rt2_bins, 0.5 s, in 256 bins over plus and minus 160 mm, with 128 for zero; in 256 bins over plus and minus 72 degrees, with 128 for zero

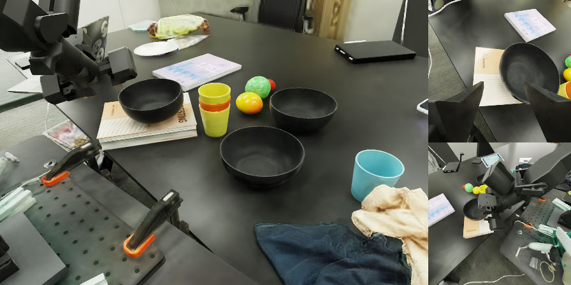R 332 230 158, 59 40 -70, 72 -65 24, 59. Camera 52 -338 421, 60 54 -59, 64 -76 -4

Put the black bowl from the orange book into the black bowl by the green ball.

0 151 151 104 128 128 128 120
